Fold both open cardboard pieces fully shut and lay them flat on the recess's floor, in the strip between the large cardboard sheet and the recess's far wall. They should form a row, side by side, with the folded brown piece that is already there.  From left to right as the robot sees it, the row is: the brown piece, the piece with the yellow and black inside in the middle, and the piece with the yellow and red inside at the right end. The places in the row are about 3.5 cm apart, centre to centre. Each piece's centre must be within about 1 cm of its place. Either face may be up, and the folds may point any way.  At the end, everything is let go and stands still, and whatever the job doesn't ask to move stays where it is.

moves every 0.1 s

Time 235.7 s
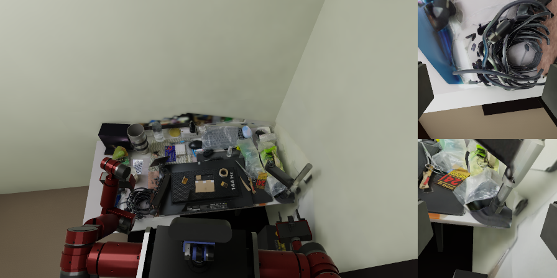C556 R613809337505539592596473506078e605775205 L396807364501600498600499495078e392785321

R487501507498496500500 L512502505501508499500
R474503514496492501500 L523504510502516498500
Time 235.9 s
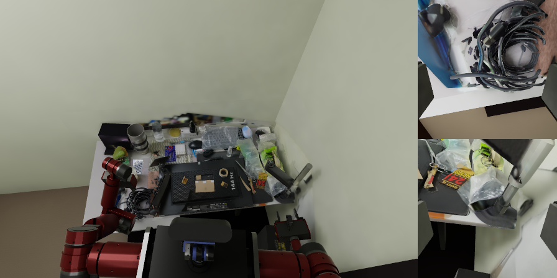C556 R609810339502541591596474510078e610776207 L399807366502600499599498486078e392785321

R459503524495487501492 L537506514502525497492
R448503530494483501492e571523565 L546507518502532497492
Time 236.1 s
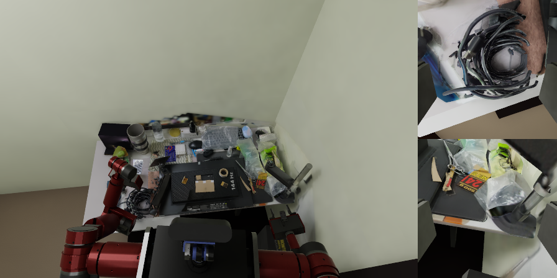C556 R600812345492546589595477520072e622781217 L408809369505600500594496466073e393784322

R444501533495481500491e567521581 L549507519503533497491
R447502533495481499493 L549507519503533497493
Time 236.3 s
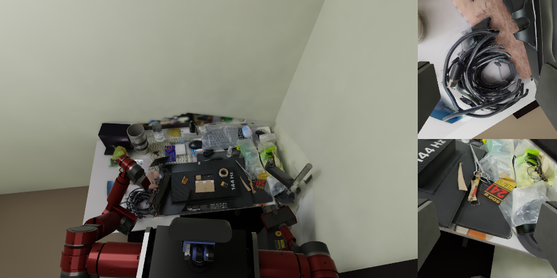C556 R588813351480550584591479535067e634785233 L419810373507600501582494443067e395782324

R447501534495483500492 L549507519503533497491
R447500534495483501493 L549506520503533496493
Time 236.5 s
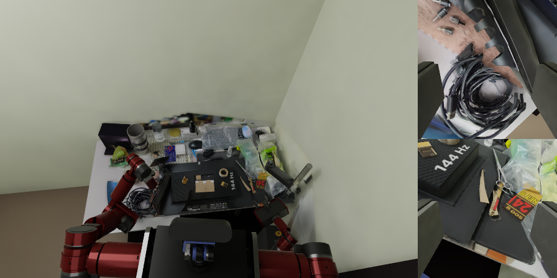C556 R576814358469554578586482547061e639788250 L430812377510599501565494424062e397780328

R446500534494483501491e513497590 L549506520503533496492
R447500534494483501493e508488591 L548506520503533497493
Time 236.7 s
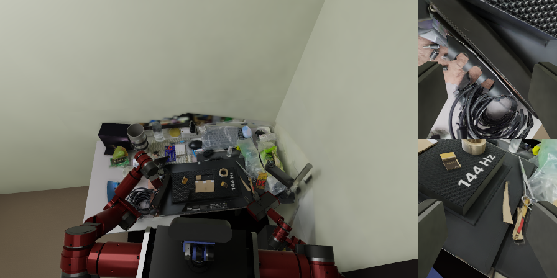C556 R564816365458558570580487559056e641788268 L441813380514599500543494410057e399776331

R449500536495483500492 L548506520503533497491
R448500535495483501494 L549506520504533497493
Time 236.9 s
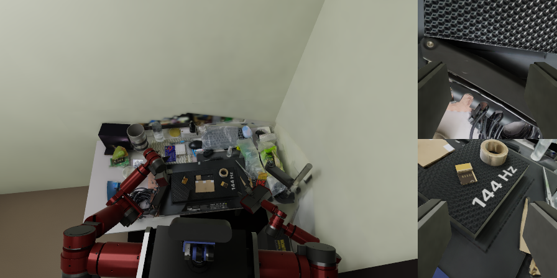C556 R554817372449561561572491569051e640785285 L451815384516599498519495402052e403770335

R446499534495483502492 L549506519504533496491
R446500534494484501493e480460577 L550505519503533496493
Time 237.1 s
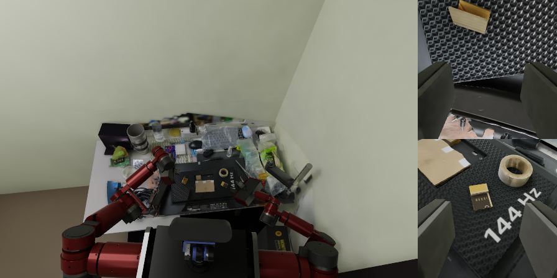C556 R545818377442562553565495576046e637782295 L459817387518598497500497400047e407766338

R456499529496487501494e485450571 L540503516502526498494
R471498526498490499500 L531501512502519498500
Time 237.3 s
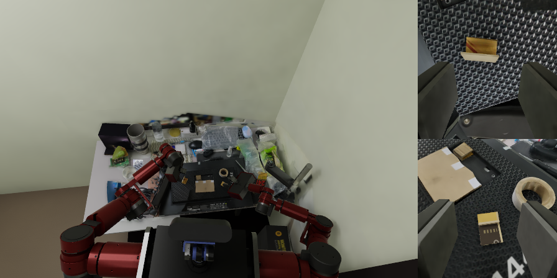C556 R534818384435564542555501584042e634770313 L470818391520598494476499403043e416757341

R486499514499495499500 L517500506501510499500
R498497507 L505498501
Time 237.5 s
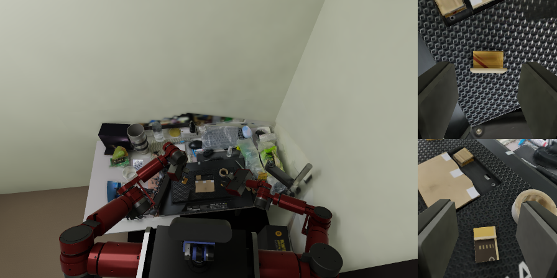C556 R532817386435564540553500585041e633764319 L472818392520598494471500404042e419754342

hold
hold
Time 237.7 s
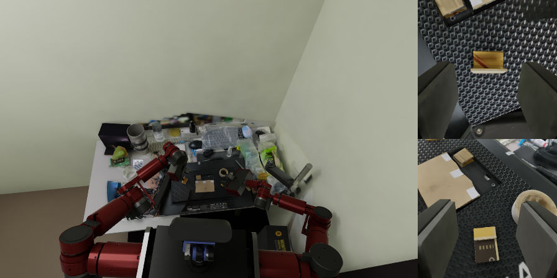C556 R532817386435564540553500585041e633764319 L472818392520598494471500404042e419753342

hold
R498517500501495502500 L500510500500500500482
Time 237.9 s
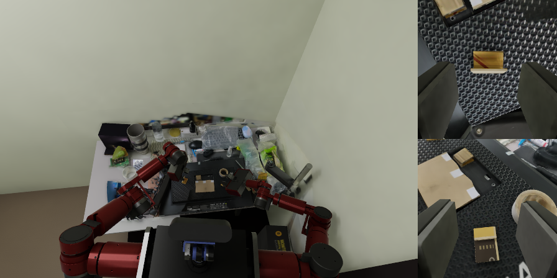C556 R531819386433563539551501586041e632762320 L472818392520598494471500404037e419754342

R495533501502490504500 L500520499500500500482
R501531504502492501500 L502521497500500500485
